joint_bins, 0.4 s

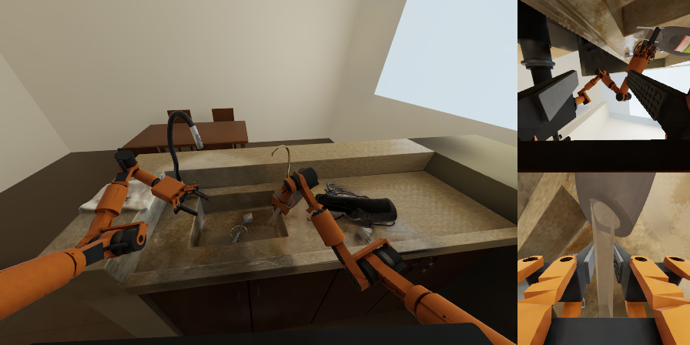R joints 150 -97 -114 -67 6 98 65, 627 -111 174, 49 0 -87, -55 -77 -31, 21. L joints -142 -88 82 -53 -76 122 -93, 508 197 336, -36 -89 -28, 91 -40 10, 67. Torso joints 90. Base. Camera 53 0 792, 83 -2 -56, -3 -100 -1

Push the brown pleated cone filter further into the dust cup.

143 120 124 157 124 138 125 153 128 128 128 128 128 128 128 229 128 128 128 128
